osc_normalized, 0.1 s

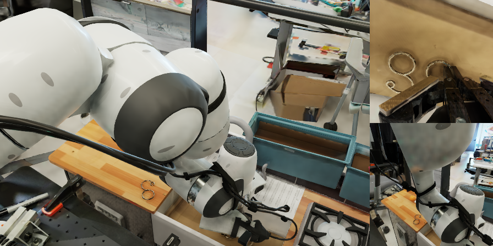R 582 -116 32, 3 4 -100, -41 91 2, 6. Camera 80 -349 882, 61 45 -65, 60 -80 0

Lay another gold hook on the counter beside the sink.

[-0.040, 0.046, 0.156, 0.005, -0.017, 0.017, 0.99]
